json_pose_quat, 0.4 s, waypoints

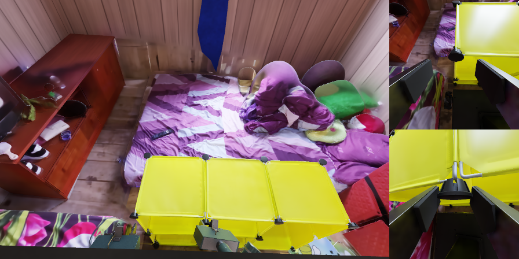R 327 -60 1, 62 28 -73, -2 -93 -37, 39. L 292 266 57, 75 1 -66, 2 -100 0, 59. Base. Camera 108 -1 887, 66 0 -75, 2 -100 2
{"right": {"position": [0.327, -0.060, 0.001], "rotation": [0.177, -0.928, 0.073, -0.319], "gripper": 0.039}, "left": {"position": [0.292, 0.266, 0.057], "rotation": [0.003, -0.911, -0.010, -0.411], "gripper": 0.059}, "base": [0.000, 0.000, 0.000]}

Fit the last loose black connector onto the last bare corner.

{"right": {"position": [0.337, -0.061, -0.002], "rotation": [0.174, -0.929, 0.074, -0.317], "gripper": 0.033}, "left": {"position": [0.292, 0.265, 0.057], "rotation": [0.003, -0.911, -0.010, -0.412]}}
